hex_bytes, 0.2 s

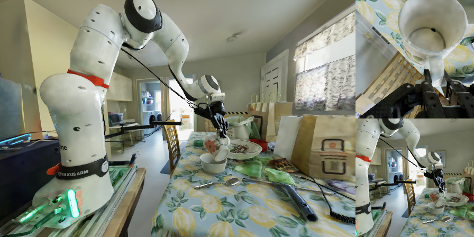R 214 134 538, 0 83 -56, 78 35 52, 19. Camera 347, 0 9 100, 100 3 0

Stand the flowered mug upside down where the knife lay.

62E814940876674A50FFF
